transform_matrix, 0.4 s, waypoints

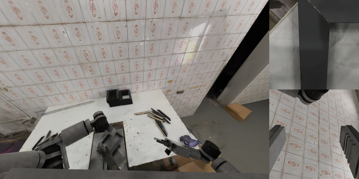R 303 -117 215, 20 94 28, -58 -12 81, 38. L 432 230 18, 8 -4 -100, -52 -85 -1, 77. Base. Camera 78 -2 793, 77 3 -64, 2 -100 -2
right matrix: -0.788 -0.581 0.202 0.303 0.327 -0.117 0.938 -0.117 -0.522 0.805 0.282 0.215; gripper: 0.038
left matrix: 0.849 -0.522 0.082 0.432 -0.520 -0.853 -0.041 0.230 0.092 -0.008 -0.996 0.018; gripper: 0.077
base: 0.000 0.000 0.000

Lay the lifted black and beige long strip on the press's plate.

right matrix: -0.788 -0.583 0.201 0.303 0.327 -0.118 0.938 -0.117 -0.523 0.804 0.283 0.215
left matrix: 0.852 -0.518 0.079 0.427 -0.516 -0.855 -0.045 0.227 0.091 -0.002 -0.996 0.051; gripper: 0.078
